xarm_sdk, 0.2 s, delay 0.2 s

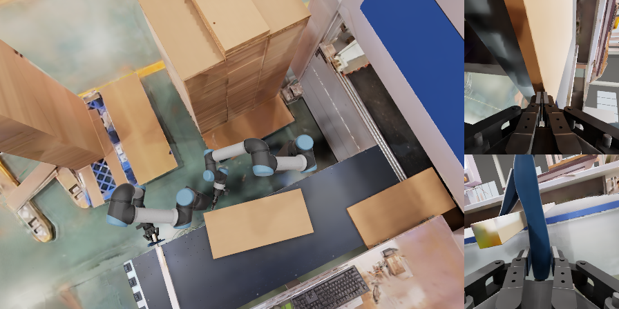R 180 -810 -42, 100 7 0, 7 -97 -25, 25. L 136 -319 21, 71 -62 -34, 25 -23 94, 1. Camera 196 -194 1941, -18 8 -98, 42 91 0
right.set_servo_cartesian([179.5, -809.9, -41.6, -89.6, -75.6, -86.5])
right.set_gripper_position(246)
left.set_servo_cartesian([136.0, -318.9, 21.1, 110.0, -0.3, 48.8])
left.set_gripper_position(12)

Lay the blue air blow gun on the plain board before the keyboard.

right.set_gripper_position(0)
left.set_servo_cartesian([164.5, -325.5, 23.1, 110.0, -0.3, 50.4])
left.set_gripper_position(0)
